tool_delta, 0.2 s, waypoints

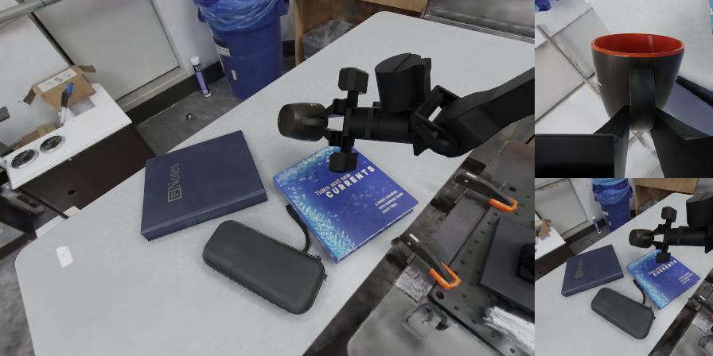R 56 367 408, -71 38 59, -16 73 -66, 12. Camera 516, -11 80 59, 99 14 0

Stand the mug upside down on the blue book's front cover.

R495505491498498513488
